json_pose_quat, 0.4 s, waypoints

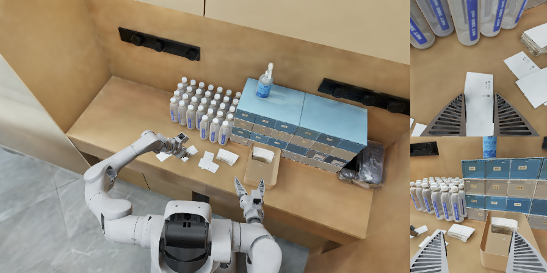R 338 -255 202, 93 1 -36, 0 -100 -3, 119. L 570 72 19, 35 -36 -87, -70 -72 1, 52. Camera -166 -39 1351, 54 1 -84, 6 -100 3
{"right": {"position": [0.338, -0.255, 0.202], "rotation": [0.011, -0.825, 0.009, -0.565], "gripper": 0.119}, "left": {"position": [0.570, 0.072, 0.019], "rotation": [0.102, 0.895, -0.363, 0.239], "gripper": 0.052}}

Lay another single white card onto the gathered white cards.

{"left": {"position": [0.568, 0.071, 0.019], "rotation": [0.102, 0.895, -0.364, 0.236], "gripper": 0.049}}
